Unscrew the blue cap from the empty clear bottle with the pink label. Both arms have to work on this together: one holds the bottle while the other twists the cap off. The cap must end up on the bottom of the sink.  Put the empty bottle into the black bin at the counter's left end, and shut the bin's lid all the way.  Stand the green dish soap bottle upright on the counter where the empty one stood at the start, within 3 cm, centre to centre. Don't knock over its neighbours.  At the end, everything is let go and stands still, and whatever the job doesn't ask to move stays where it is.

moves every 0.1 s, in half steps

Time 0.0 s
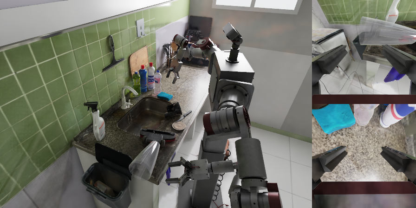C535 R533706629471596504448481584082e576662670 L512707396408536515517503598082e569655329

R503500503499502498500e503498503
R515504515498512495500e517494510
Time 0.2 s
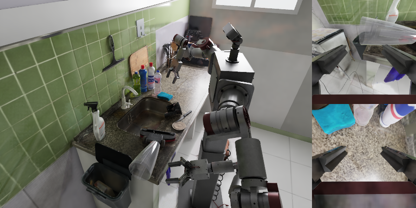C535 R534706630472596504450482585082e577662670 L512707396408536515517503598082e569655329

R526504530494524492500e536486521
R537502545492534488500e552476529
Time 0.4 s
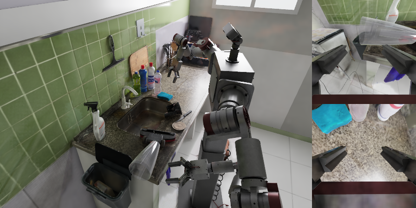C535 R535706632474597503456485589082e579661672 L512707396408536515517503598082e569655329

R548498558491544484500e565464537
R552488569490552483500e574450539
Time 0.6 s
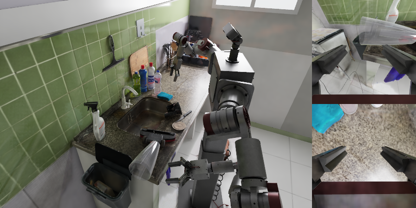C535 R539706638480598503471491595082e585657675 L512707396408536515517503598082e569655329

R556476578490560483500e579432539
R551464580493564485500e577414536
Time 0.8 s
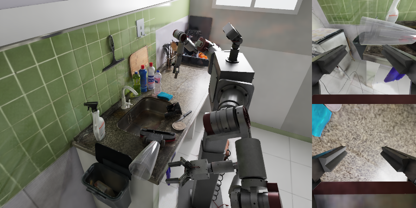C535 R544703645486599502493497600082e593651679 L512707396408536515517503598082e569655329

R545450581498566486500e568394529
R534432577501568488500e555374519
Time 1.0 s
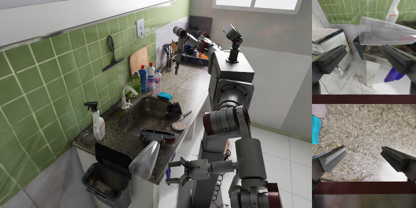C535 R549696655492600503525499597082e601637683 L512707396408536515517503598082e569655329

R510414568502568495500e540362506
R498408554506564495500e508370492
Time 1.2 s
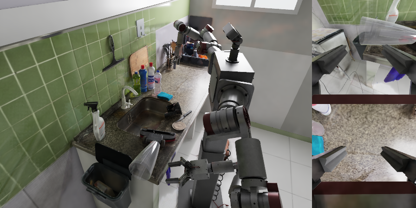C535 R549686662493600505549499587082e605622683 L512707396408536515517503598082e569655329

R475406528507558497500e486364478
R452408506506550499500e465360465
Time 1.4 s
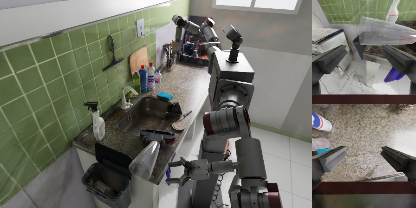C535 R545675663495600507567498574082e603608681 L512707396408536515517503598082e569655329

R432414480505544502500e444372453
R420428453505538502500e423388440
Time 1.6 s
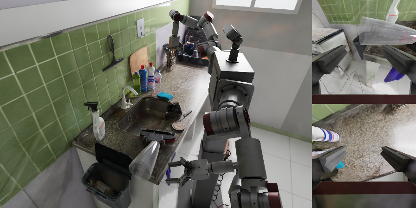C535 R537666660494599509579499562082e597596676 L512707396408536515517503598082e569655329

R409448424503530501500e406404430
R407470404499524498500e399428425
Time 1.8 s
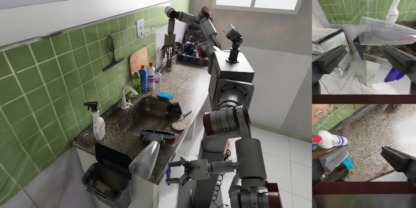C535 R529661654494599510584500554082e590588671 L512707396408536515517503598082e569655329

R414490391497520497500e396450424
R423508381494516496500e401470426
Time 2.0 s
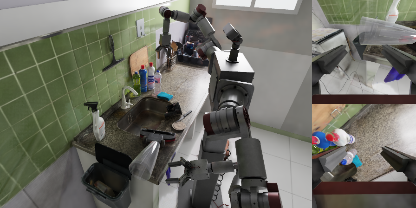C535 R517659640494600507589502545082e577582661 L512707396408536515517503598082e569655329

R438520381491512495500e409486429
R453528390492510492500e421498436
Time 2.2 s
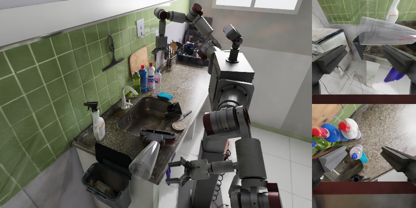C535 R511661627496600504592502540082e569580654 L512707396408536515517503598082e569655329

R467528405492508492500e434504446
R480526430495504494500e454508461
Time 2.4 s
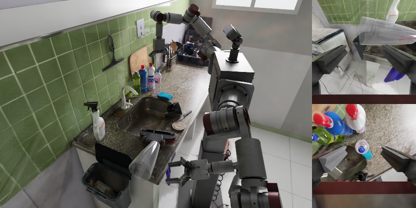C535 R508662620497600502593502538082e564581650 L512707396408536515517503598082e569655329

R490518458e472506477
R500510485e490504491
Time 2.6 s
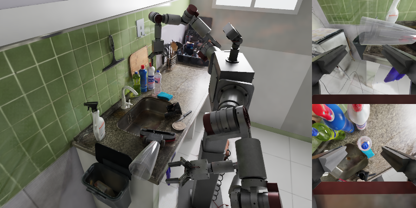C535 R506664615499600500593501537082e560581647 L512707396408536515517503598082e569655329

R503506497
R502506499
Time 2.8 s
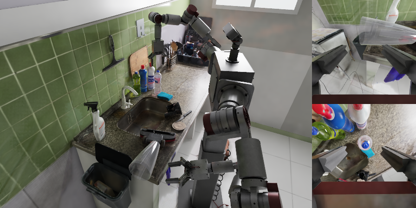C535 R506664614499600500593501537082e560581647 L512707396408536515517503598082e569655329

R503504501
R503504501
R503504501
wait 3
R503510501498500501491
R503520501498500501491
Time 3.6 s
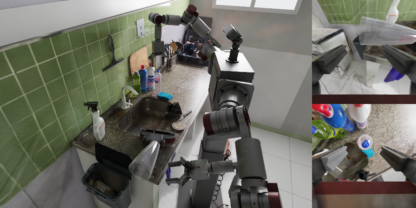C535 R507665614499600500592501538077e560582648 L512707396408536515517503598082e569655329

R504534505499502498475
R505544506499502498480
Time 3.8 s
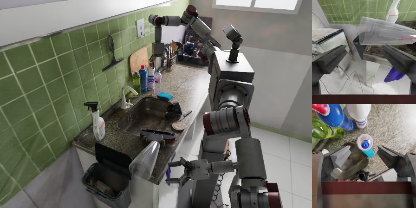C535 R507668614499600499593501537067e560583649 L512707396408536515517503598082e569655329

R504544505500500500480
R502538504500500500491
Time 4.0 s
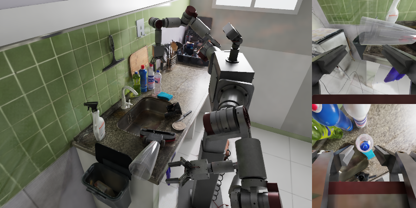C535 R507674614499600499593501537050e560584650 L512707396408536515517503598082e569655329

R501528502500500500494
R501518502
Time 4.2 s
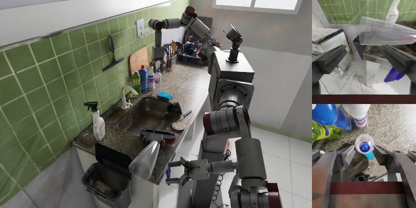C535 R507676614499600499593501537047e559585651 L512707396408536515517503598082e569655329

R501508502500500500460
R500502500500500500460
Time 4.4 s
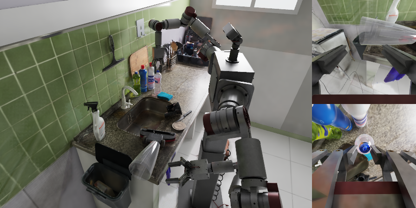C535 R507677614499600499593501537030e559585651 L512707396408536515517503598082e569655329

R500500500500500500466
R500498500500500500474
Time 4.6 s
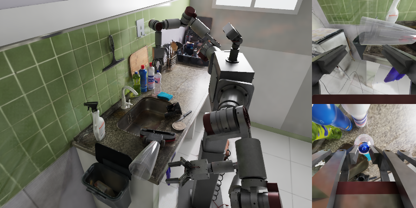C535 R507677614499600499593501537027e559585651 L512707396408536515517503598082e569655329

R500500500500500500474
R500500500500500500474
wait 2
R500490500 L499488507498504505500
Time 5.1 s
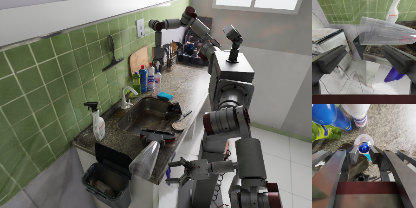C535 R507677614499600499593501537027e559585651 L512707396408536515517503598082e569655329

R500480500 L498476514494506511500
R499460494498500501490 L494450531488514523500
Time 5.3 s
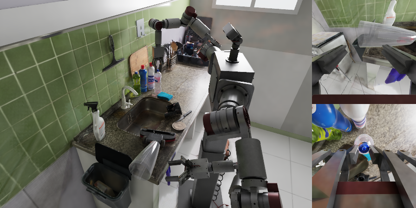C535 R507674615499600500593501536027e560585651 L512704399407531518521508597082e570656329

R500444485494500501490 L494428544485520531500
R500430461482500504490 L492408556480524539500
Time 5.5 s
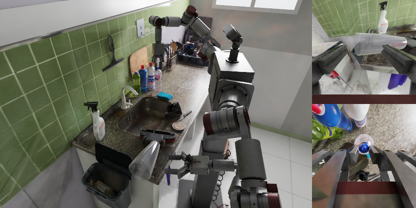C535 R508670614499600498593502536027e560584650 L511698402405523522526515595082e569656329

R501424443473500508490 L491396563478528545500e494490496
R502424420463500510490 L488394567479530547500e483478492
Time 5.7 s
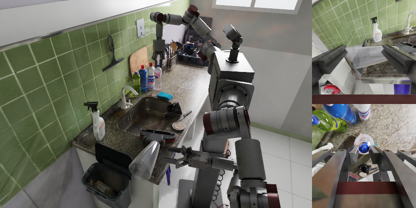C535 R508660606496599485593509536027e563583652 L510684411406506533533531589082e568656329

R502426407457500511490 L491400568477530547500
R502424401453500512490 L488408577480532548500
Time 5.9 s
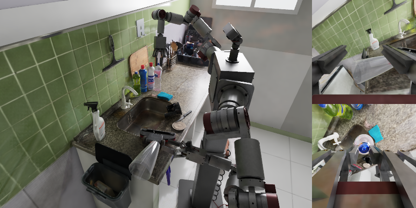C535 R508652595492595469592519534027e566584655 L509674418410494543536544582082e565653328

R504424400453500512490 L487416584483534549500
R503426403455500511490 L483428591485534550500
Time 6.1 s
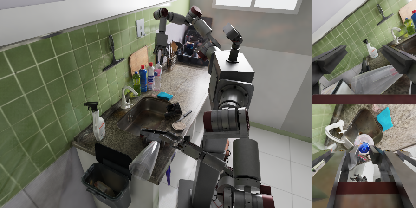C535 R508645584488587453591529530027e568586659 L508666428419481555537556574082e559651328

R503426403452500510490 L482438598488534551500
R504424402452500510490 L481440600488534551500
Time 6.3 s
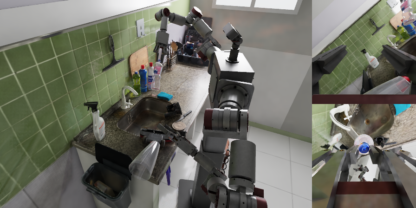C535 R509636573485577438589537525027e570589662 L506660438431471566536566566082e554651329

R504426402452500510490 L482438602488534551500
R504426402453500512490 L482438602489534553500
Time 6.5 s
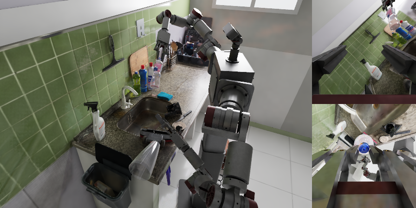C535 R509628562482565426588545518026e571592665 L505655449446463576531575559082e549651331

R503428404452500510490 L481442600489534553500
R503436413458500510490 L481442600487534554500
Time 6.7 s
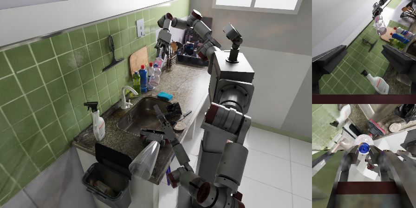C535 R510621552480550416586551510026e572595667 L503650460464458584525582551082e542651334

R502444427464502507490 L482436602488534556500
R501462449476500504490e484536507 L484434601489534555500
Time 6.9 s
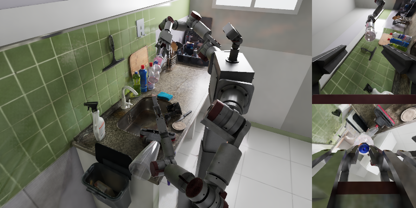C535 R510615545478539411584554503026e571598668 L501644470483458589515588545082e534651339

R501478469483500501490e480534504 L485434603489534555500
R498490486492500501490 L486440592492530552500
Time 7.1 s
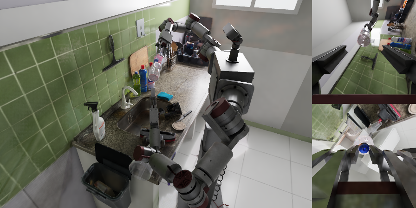C535 R510613542478535409584554501026e569601669 L499639480502460592504592540082e524651347

L489444579494528544500
L494460555496520530500
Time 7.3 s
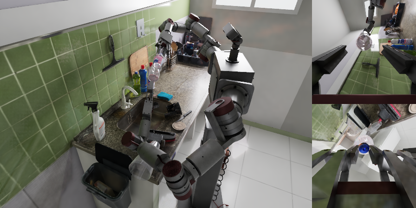C535 R510613542478534409584554500026e569601669 L498634488516464592495593538082e516649355

L501470537499512522500
Re494512501 L501488517500506509500e476470524
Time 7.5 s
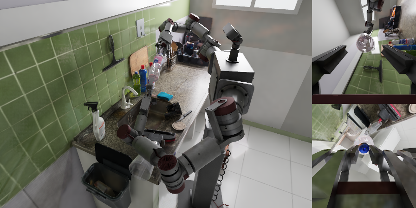C535 R510613542478534409584554500026e569602669 L498633491521466591491593537082e513647359

Re494512501 L502494505e488476508
R499504503 L498494501
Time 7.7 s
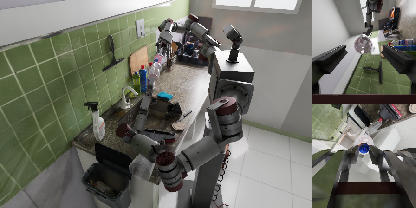C535 R510613542478534409584555500026e568603669 L499633492522466591491593537082e511645360

hold
hold
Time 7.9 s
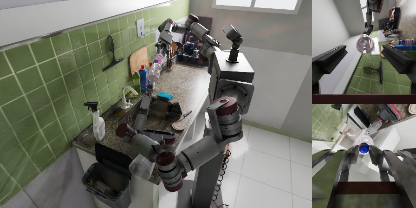C535 R510613542478534409584555501026e568603669 L499633492522466591491593537082e511644360

hold
hold
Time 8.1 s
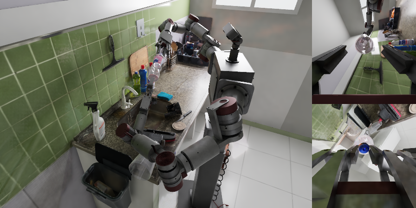C535 R510613542478534409584555500026e568603669 L499633492522466591491593537082e511644360

hold
hold
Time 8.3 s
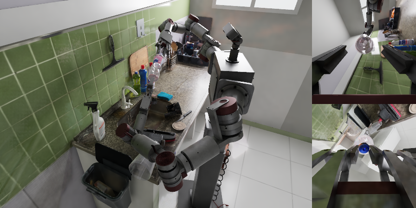C535 R510613542478534409584555500026e568603669 L498633492522466591491593537082e511644360

L501498506
L500494511
L501490522
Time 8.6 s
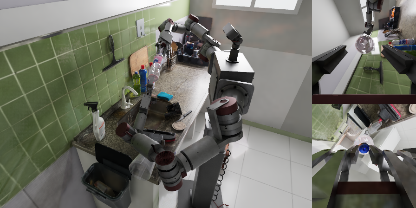C535 R510613542478534409584555500026e568603669 L498632493522466592491593537082e511644361

L500486530e483476521
L505484535e482472523
